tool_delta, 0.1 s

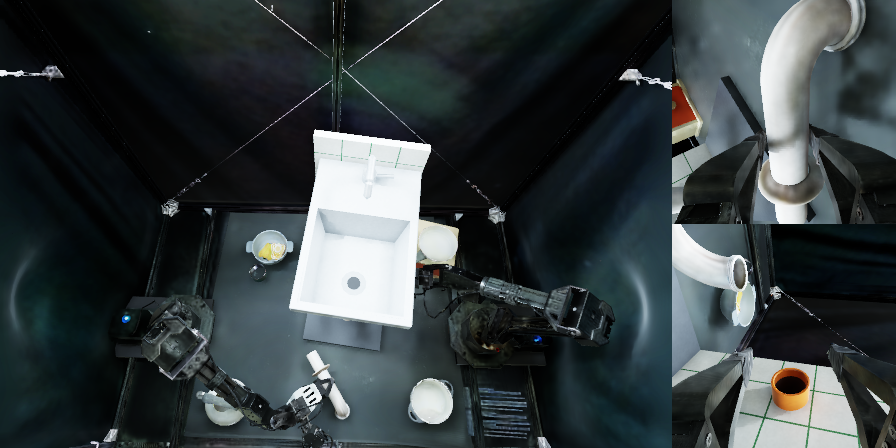R 96 996 348, -96 25 14, -25 -97 4, 59. L -3 1186 63, 65 65 38, -55 76 -35, 31. Camera 1236, 2 90 44, 100 -2 0

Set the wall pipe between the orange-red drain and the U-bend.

R500500500500500500501 L479460478505503511469
